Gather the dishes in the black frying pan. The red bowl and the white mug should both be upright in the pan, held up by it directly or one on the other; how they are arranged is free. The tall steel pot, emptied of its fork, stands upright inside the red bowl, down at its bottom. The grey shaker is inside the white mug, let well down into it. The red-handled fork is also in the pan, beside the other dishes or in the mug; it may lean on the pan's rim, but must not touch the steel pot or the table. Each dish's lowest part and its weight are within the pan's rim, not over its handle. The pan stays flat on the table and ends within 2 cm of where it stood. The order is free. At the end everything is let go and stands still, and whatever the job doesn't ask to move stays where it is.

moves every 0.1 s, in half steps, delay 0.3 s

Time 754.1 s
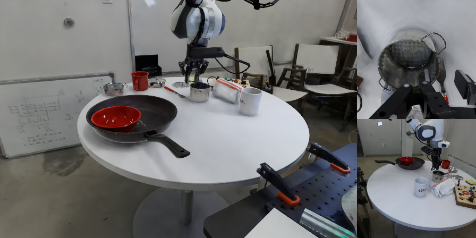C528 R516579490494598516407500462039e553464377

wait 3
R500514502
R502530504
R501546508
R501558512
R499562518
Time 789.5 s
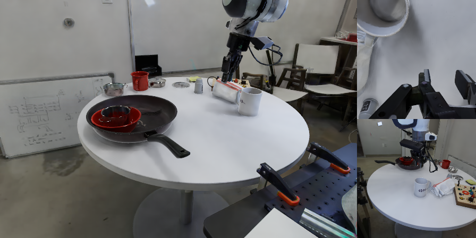C528 R547565454483599504443493418040e591433362

R553500508499514486500
R546508508497514486500
R544514508497514484500
R537514511497514486500
R525514512499510488500
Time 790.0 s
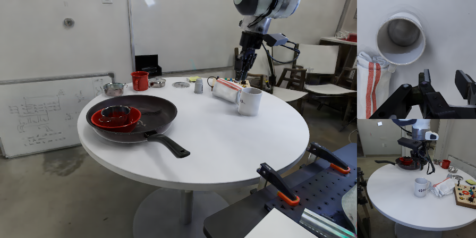C528 R561564454489599502434495425040e593431360

R509518513499508490500
R497522514501506490500
R491526513501504492500
R487528515501504492500
R487530517501502492500
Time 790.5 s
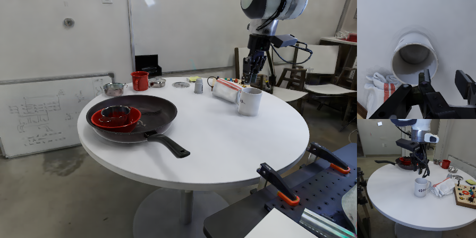C528 R569566453495600500429496430040e594431360

R488530521501502492500
R486528523503502492500
R486522525502502494500
R484516529504500496500
R481512531504500496500
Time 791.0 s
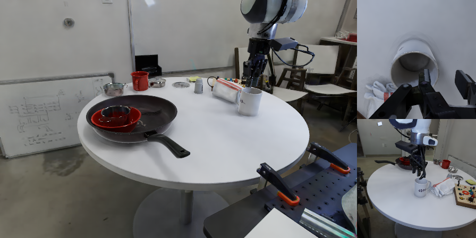C528 R570569451498600498426497433040e593432361

R481510531504498496500
R481510531504498496500
R482510529
R486510523
R493508515
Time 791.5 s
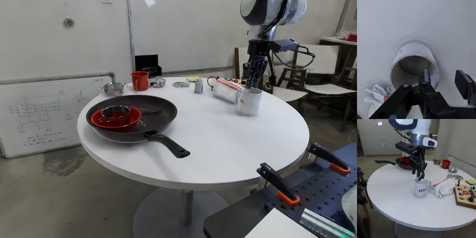C528 R570570451499600498426498433040e593433362

R499504508
hold
R504496498
R502494496
R502496494
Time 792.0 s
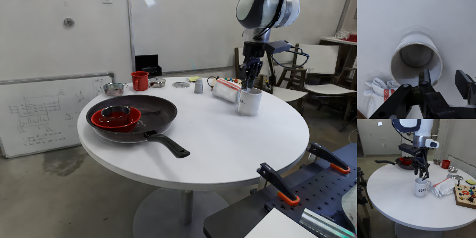C528 R568572455500600499426499433040e592435365

R502496494
R502496494
R502496494
R502496494
R502496494
R502496494
R502496494
R502498494
R502498494
R502500496
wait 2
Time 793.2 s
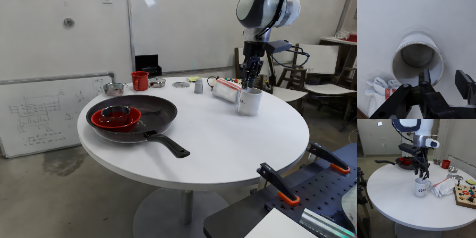C528 R568572455500600500426500433040e592434365

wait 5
R498516500
R498532498
R498548496
R498562498
R498566502
R498564504
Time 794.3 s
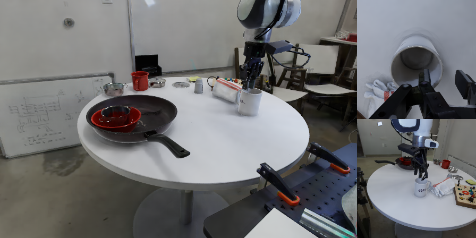C528 R569573454500600499426500433040e592435365

R495548508502500500460
R495532508502502498460
R495520510502502498462
R495512510502502498473
R493510509502502498483
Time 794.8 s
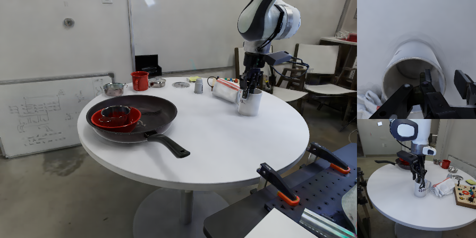C528 R569581452499600499426499432032e592438369

R493510507502502498491
R496512506500502498493
R496512504500502498493
R496510504500502500493
R498510504
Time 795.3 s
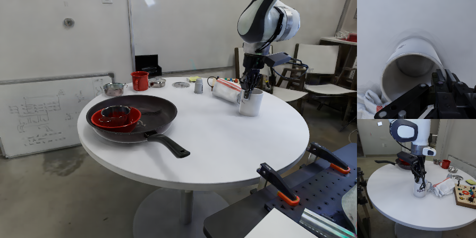C528 R569582453500600500426500432007e592438370

R498510504
R498510504
R498510504
R498508504
R498506502
R498504502
R498504502
R494490498
R489478491
R480448478
R471418465
R462380451
R459346436
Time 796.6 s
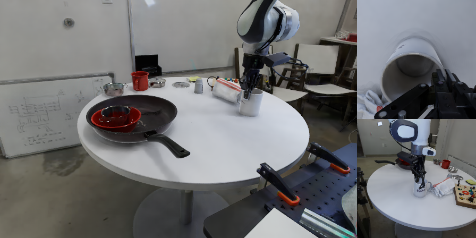C528 R569582453500600500426500433007e592438370

R471366441
R477372440
R479384438
R486414449
R491438459
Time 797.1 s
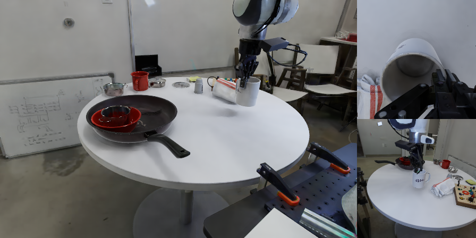C528 R562567449500600501426501432007e590431360

R497458470
R500470476
R500474480
R500472482
R499472486
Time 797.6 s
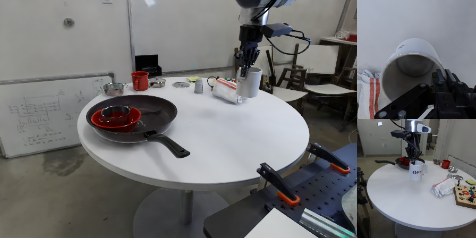C528 R560558444501600501426501433007e590426350

R499478490
R500486494
R502496496
R504504500
R504506502
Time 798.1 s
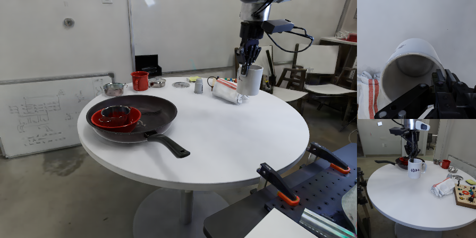C528 R559555442500600500425500434007e590425347

R502506504
R500504506
R498504506
R496504506
R496504506
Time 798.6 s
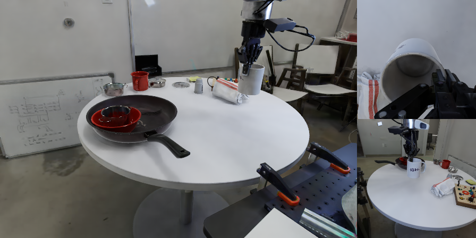C528 R560554441500600500426500433007e590424346

R498504506
R498504506
R497502508
R497502508
R497500508
R497500508
R500500506
hold
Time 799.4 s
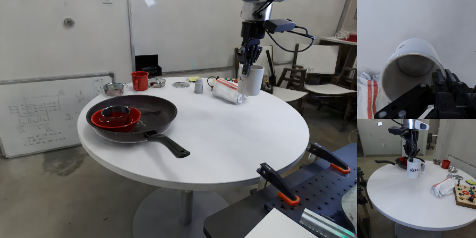C528 R560555441500600500426500433007e590425346

hold
hold
hold
R480498494500498500493
R461498491500494500493
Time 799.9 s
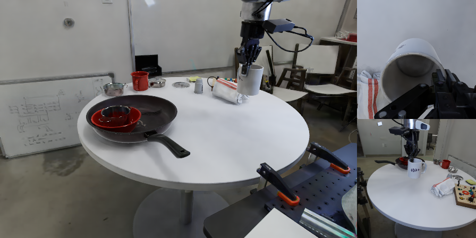C528 R560555442500600500426500433007e590425347

R431498484500490500493
R409498480500488498493
R403498480500488498493
R401500480500488498493
R405500480500488498493
R407500482498488496493
R431500486498492496493
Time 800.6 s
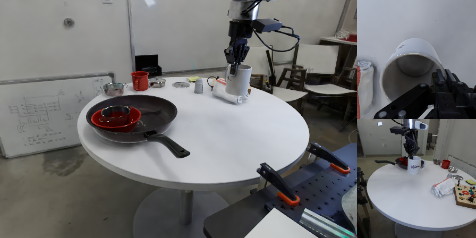C528 R547554439498600500431499428007e587425347

R429500486499492494493
R427500484499490492493
R417500481499490492493
R433500482499492492493
R431500482499492492493
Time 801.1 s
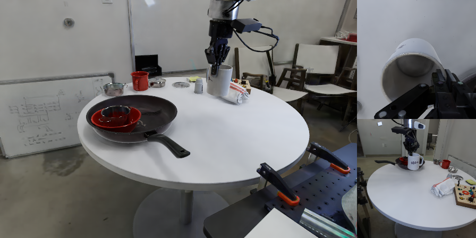C528 R531554436497600500437498422007e584426349

R429500484499490492493
R419500483499488492493
R435500487499492492493
R431500484501492492493
R427500484501490492493
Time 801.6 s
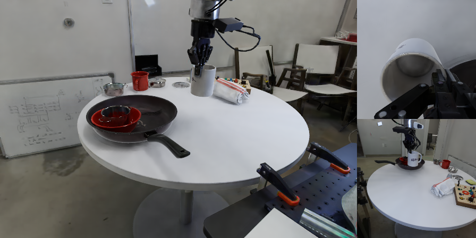C528 R516554433497600500443498418007e580428352

R417500483501488492493
R433500486499492492493
R429504486499490492493
R427508486501490492493
R419510485501488492493
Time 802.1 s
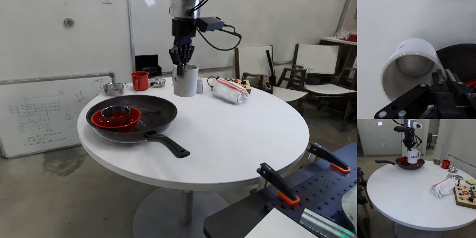C528 R501554430496600500449498414007e576431355

R433508486501492492493
R433520486501490492493
R433532488501486492493
R435538489501486490493
R447562490501486490493
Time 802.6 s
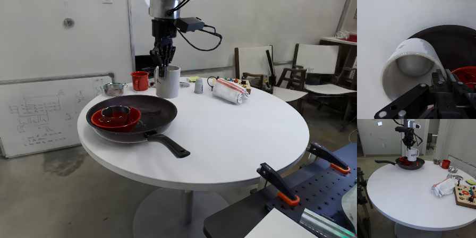C528 R487554427496600499456498410007e570435359

R462580493501486492493
R480576496503488492493
R492576503504492494493
R498568506504492494493
R500560506504494494493
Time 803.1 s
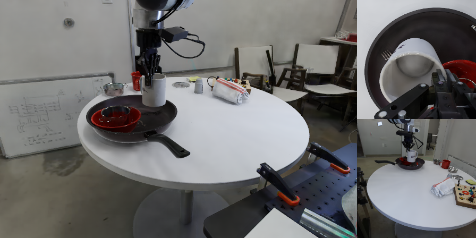C528 R477563425497600498465497406007e564441364

R500550504504494494493
R498540504506494497493
R498534504506494497493
R498528502506496495493
R500526502506496495493
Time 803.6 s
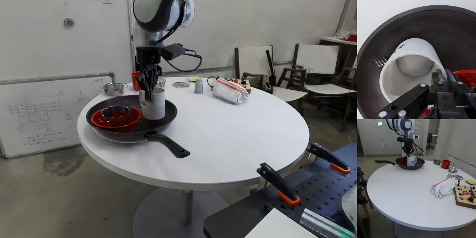C528 R477574425498600497467497406007e562447369

R498524502506496495493
R498524502506496495493
R500524502504498494493
R500520502504498496493
R500514502504498496493
